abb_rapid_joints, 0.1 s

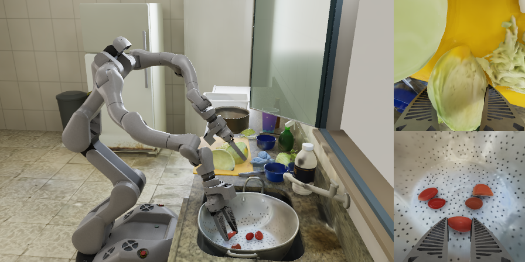R joints -15 -44 -16 -51 73 -55 -32, 612 -587 52, 38 -26 -89, -56 -83 0, 52. L joints -44 -10 123 -70 13 21 -56, 652 -125 194, 61 3 -79, -25 95 -16, 119. Camera 604 -1763 920, -10 93 -34, 99 11 0
T_ROB_R: MoveAbsJ [-15.2,-44.4,-15.8,-51.4,73.4,-54.6,-31.9], vmax, fine, tool0;
T_ROB_R: g_MoveTo 51.8;
T_ROB_L: MoveAbsJ [-44.2,-9.6,123.4,-69.6,13.1,20.9,-55.9], vmax, fine, tool0;
T_ROB_L: g_MoveTo 119.0;

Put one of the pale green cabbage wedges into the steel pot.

T_ROB_R: MoveAbsJ [-14.3,-44.1,-16.2,-50.5,72.8,-55.0,-31.7], vmax, fine, tool0;
T_ROB_R: g_MoveTo 70.0;
T_ROB_L: MoveAbsJ [-43.8,-9.5,123.1,-68.8,12.8,19.7,-55.9], vmax, fine, tool0;
T_ROB_L: g_MoveTo 79.1;
